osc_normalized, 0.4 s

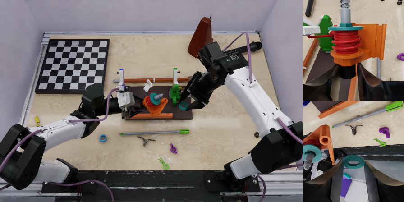R 229 -124 203, 9 40 -91, -51 -77 -39, 35. L 252 21 158, 22 -97 -13, -97 -20 -17, 25. Camera -165 -13 957, 48 1 -88, 0 -100 -1

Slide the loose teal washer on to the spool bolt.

[0.139, 0.183, 0.188, 0.204, -0.059, 0.157, 0.51, 0.000, 0.000, 0.000, 0.000, 0.000, 0.000, 0.70]
